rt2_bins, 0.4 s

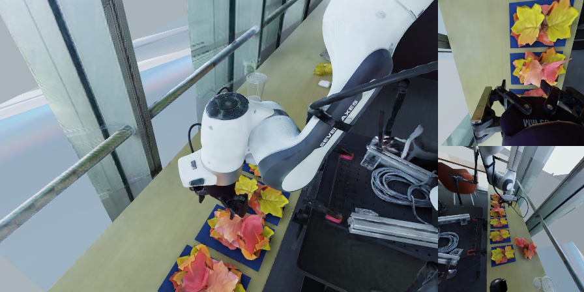R 541 306 102, 8 -4 -100, -100 1 -8, 90. Camera 345 637 682, 37 -64 -68, -87 -50 0

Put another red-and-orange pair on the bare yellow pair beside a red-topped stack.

0 145 97 134 126 131 114 0
